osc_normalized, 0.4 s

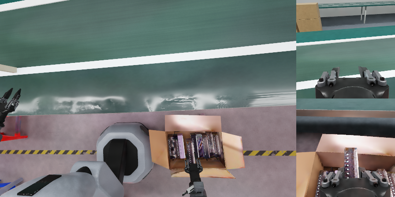R 102 -569 -10, 65 6 -76, 9 -100 0, 34. L 485 308 243, 88 -12 -47, -13 -99 0, 48. Camera 403 -503 954, 1 17 -99, -4 -98 -17

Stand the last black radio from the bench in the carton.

[-0.002, 0.012, -0.310, 0.004, 0.001, -0.005, 1.00, 0.000, 0.000, 0.000, 0.000, 0.000, 0.000, -0.09]
